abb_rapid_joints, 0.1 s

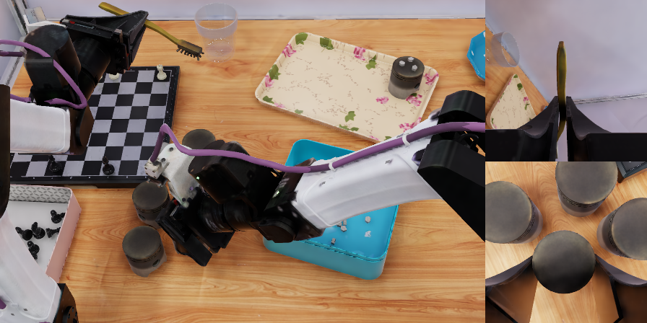R joints 67 112 64 9 1 0, 199 150 38, 32 71 -63, 91 -40 1, 56. L joints 1 91 40 53 12 -81, 461 241 226, 98 -19 2, -5 -15 99, 7. Camera -245 9 765, 62 8 -78, 6 -100 -5
T_ROB_R: MoveAbsJ [66.8,112.3,64.1,9.5,0.7,0.0], vmax, fine, tool0;
T_ROB_R: g_MoveTo 55.8;
T_ROB_L: MoveAbsJ [0.8,91.3,40.0,53.0,11.6,-81.1], vmax, fine, tool0;
T_ROB_L: g_MoveTo 6.9;

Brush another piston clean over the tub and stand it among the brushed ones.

T_ROB_R: MoveAbsJ [66.9,112.1,64.1,8.8,0.6,0.2], vmax, fine, tool0;
T_ROB_R: g_MoveTo 72.4;
T_ROB_L: MoveAbsJ [0.8,91.3,40.0,52.8,11.6,-81.1], vmax, fine, tool0;
T_ROB_L: g_MoveTo 0.0;
